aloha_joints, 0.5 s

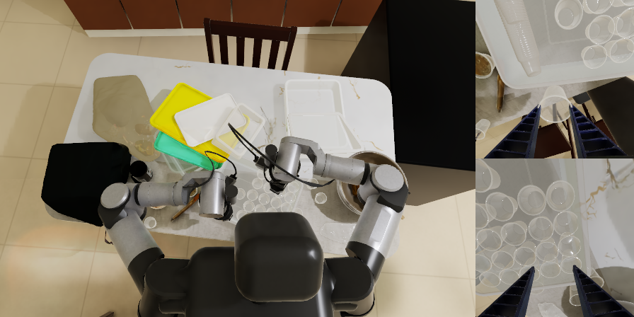R joints -79 -50 68 -107 -81 89 -71, 333 -129 111, 0 -1 -100, 82 -57 0, 55. L joints -63 51 -54 -134 77 102 29, 226 115 129, 0 -1 -100, -52 -85 1, 41. Camera 65 44 1204, 32 -1 -95, -2 -100 0
[-1.098, 0.887, -0.945, -2.337, 1.339, 1.785, 0.499, 0.40, -1.376, -0.881, 1.192, -1.873, -1.418, 1.558, -1.233, 0.53]

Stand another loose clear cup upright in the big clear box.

[-1.358, 0.657, -1.143, -1.930, 1.327, 1.664, 1.311, 0.39, -1.229, -1.194, 1.169, -1.874, -1.434, 1.438, -1.547, 0.54]
